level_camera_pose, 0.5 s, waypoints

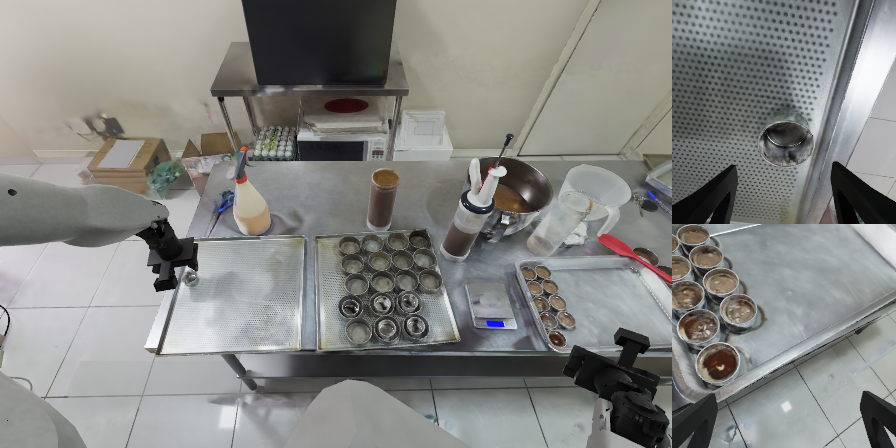R 556 726 211, 47 63 62, 86 -15 -49, 89. L -403 760 455, 1 100 1, -98 1 -18, 58. Base. Head 31 51. Camera 825, 0 78 63, 100 0 0
R639681303547563562586485451089 L399690364501600501402501482058 B500500500 E500500

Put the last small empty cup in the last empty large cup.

R639681303547563563586485451089 L399691364500600500402500482059 E500499
